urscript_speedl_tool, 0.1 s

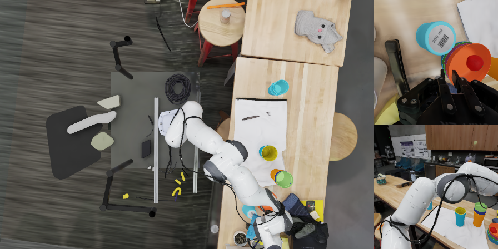R 394 1905 -493, 7 96 26, 25 -27 93, 22. Camera 2015, -2 100 0, 100 2 0

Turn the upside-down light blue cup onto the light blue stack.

speedl(in_tool([0.046, 0.004, -0.095, -0.36, -0.01, 0.57]), a=5)
rq_move(179)
